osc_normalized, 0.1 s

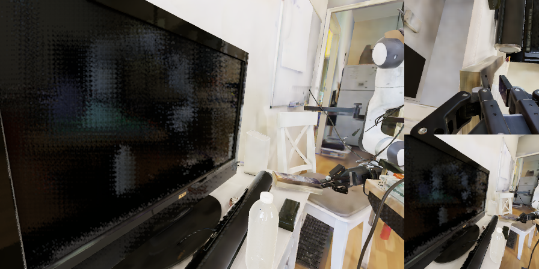R 420 166 42, -20 93 -30, -7 29 95, 18. Camera -453 505 410, 95 22 -22, 23 -97 4

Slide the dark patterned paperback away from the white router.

[0.026, -0.007, -0.037, 0.014, 0.005, -0.062, -0.34]
